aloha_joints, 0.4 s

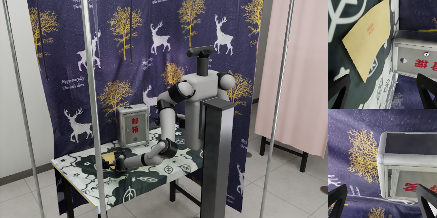R joints 7 38 -58 -123 99 -50 -15, 424 -19 268, 98 17 11, 11 2 -99, 89. L joints 40 38 28 -101 105 46 -15, 325 324 64, 83 -43 -35, 32 -15 94, 86. Camera -1025 1100 959, 72 -60 -34, -64 -77 0
[0.701, 0.665, 0.482, -1.763, 1.826, 0.802, -0.267, 0.96, 0.116, 0.655, -1.009, -2.138, 1.736, -0.869, -0.260, 0.99]

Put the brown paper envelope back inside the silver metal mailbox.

[0.672, 0.658, 0.449, -1.731, 1.800, 0.785, -0.275, 0.96, 0.116, 0.655, -1.009, -2.138, 1.736, -0.869, -0.260, 0.99]
